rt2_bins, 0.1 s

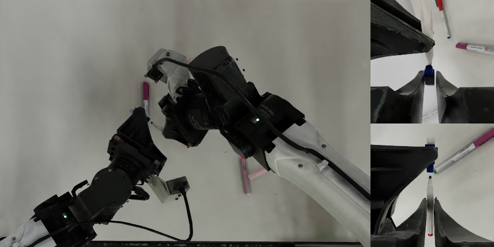R 269 21 120, 10 74 -66, 78 -47 -41, 8. L 287 72 115, 78 -47 -42, -33 27 -91, 13. Camera 163 -14 736, 18 0 -98, 1 -100 0

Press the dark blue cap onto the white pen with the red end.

0 128 128 128 128 128 128 255 126 124 128 127 128 127 255
